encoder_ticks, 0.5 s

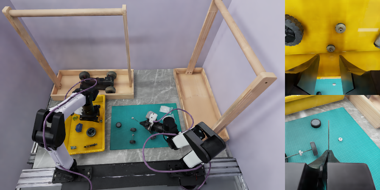R joints 29 87 10 65 -31 -13, 249 -72 85, 48 86 -16, 88 -46 12, 1. L joints -17 104 72 -61 -7 -106, 311 205 57, 1 13 -99, 100 0 1, 39. Camera -156 -49 972, 57 -3 -82, -5 -100 1
2376,3036,2162,2788,1696,1903,1,1855,3231,2870,1357,1970,838,39

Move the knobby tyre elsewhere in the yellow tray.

2376,3036,2162,2788,1696,1903,0,1846,3244,2895,1350,1988,824,39
